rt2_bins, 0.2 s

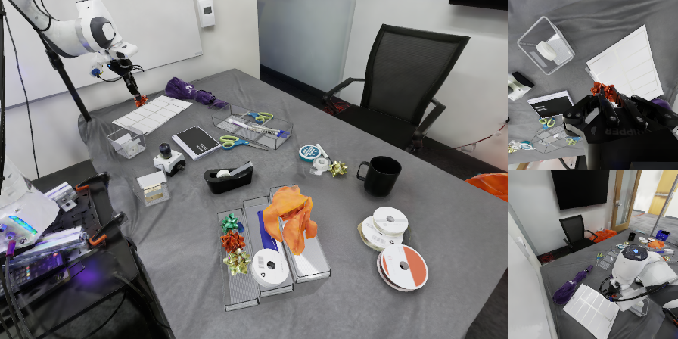R 434 379 146, 12 0 -99, 22 98 3, 24. Camera 262 -714 603, 41 62 -67, 81 -59 -5

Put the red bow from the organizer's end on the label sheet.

0 128 143 125 128 128 129 254
